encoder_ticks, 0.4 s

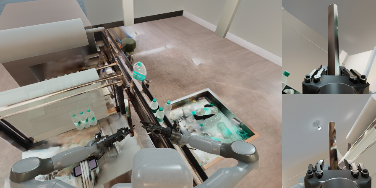R joints 48 32 -108 108 135 21 -67, 414 -2 446, 7 90 43, 85 17 -50, 57. L joints 125 23 -66 -118 -127 -29 54, 397 56 438, 27 -86 43, -87 -3 49, 29. Camera -73 16 1231, 69 -1 -72, -2 -100 0
2594,2409,823,3280,3585,2284,1290,57,3468,2305,1295,706,600,1723,2662,29

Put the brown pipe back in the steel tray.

2633,2535,888,3289,3664,2301,1399,58,3468,2304,1294,706,599,1723,2662,0
